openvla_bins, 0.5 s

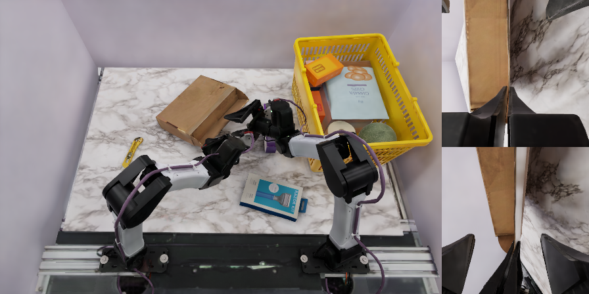R 41 -78 1038, -75 -32 58, 28 64 72, 79. L -37 -21 1031, -3 -56 83, 49 71 50, 2. Camera 983, 0 -48 -88

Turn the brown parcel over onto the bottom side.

99 111 155 137 121 141 254 128 128 128 128 128 128 0
